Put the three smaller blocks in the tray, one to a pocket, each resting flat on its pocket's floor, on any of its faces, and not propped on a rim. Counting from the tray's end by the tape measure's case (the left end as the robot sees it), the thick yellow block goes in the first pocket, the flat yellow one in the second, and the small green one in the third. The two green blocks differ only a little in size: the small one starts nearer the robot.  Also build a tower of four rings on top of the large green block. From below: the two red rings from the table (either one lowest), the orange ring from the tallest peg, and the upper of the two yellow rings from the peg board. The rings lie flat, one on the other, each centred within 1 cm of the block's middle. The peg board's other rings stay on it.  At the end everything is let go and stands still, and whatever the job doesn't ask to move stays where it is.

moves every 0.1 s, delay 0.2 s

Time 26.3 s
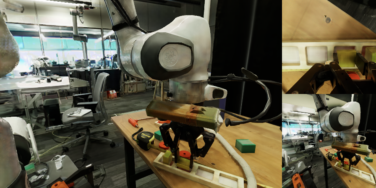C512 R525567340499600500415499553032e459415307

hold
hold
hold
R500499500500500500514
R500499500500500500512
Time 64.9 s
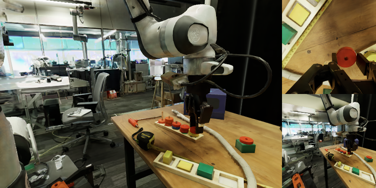C512 R546555364500600500494500600036e466419314

R581505498499519500490
R570509499499515500490
R562511499500512500490
R546517500500509500490
R533520500500507500490
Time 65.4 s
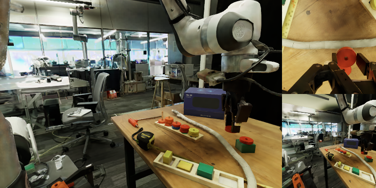C512 R571555362499600500513500599036e479427319

R521517500499505499490
R513511500499504499490
R510505499500504499490
R509502499500503499490
R508501498500503499490
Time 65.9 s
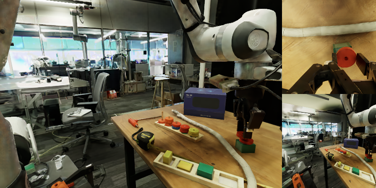C512 R578559362499600500516500599036e485432321

R507501498500503499490
R506502498500503499490
R505502498
R503502499
R502501500
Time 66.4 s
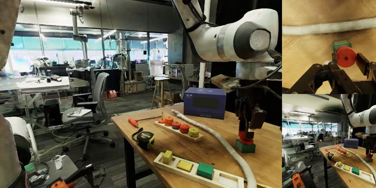C512 R579559362499600500519500598036e486432321

hold
hold
hold
hold
hold
hold
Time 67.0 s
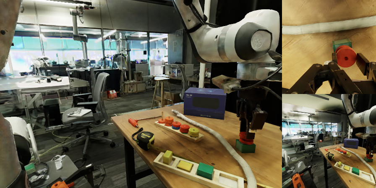C512 R579560362499600500519500598036e486433321

hold
R501502500
R500505500
R500505500500500500519
R499504500500500500519
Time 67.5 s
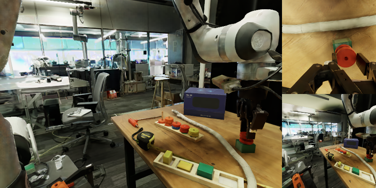C512 R580560362500600500519500598036e487433321

R499503500500500500519
R500502500500500500512
hold
hold
hold
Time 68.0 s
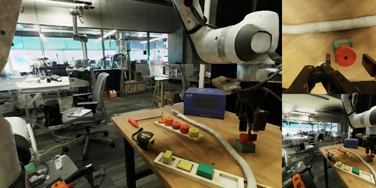C512 R580560362500600500519500598055e487433321

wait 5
R494490505500501500500
R488481510500502500500
R470477525500505500500
R453474538499508500500
R435478548499511501500
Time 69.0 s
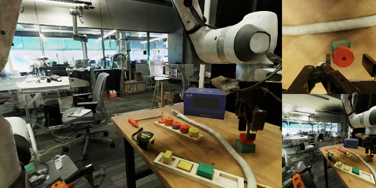C512 R578558366501600501522499597055e484432322

R424481551499513501500
R421484550499515501500
R423486547499516501500
R425487545499517501500
R427488545499517500500
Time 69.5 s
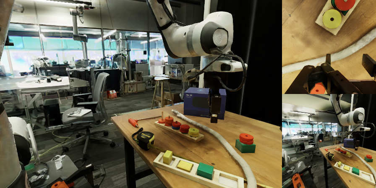C512 R557554387500600501537499593055e475427326

R430489543499516500500
R432490543499514500500
R440492537499512500500
R446495532499510500500
R459501521499507501500
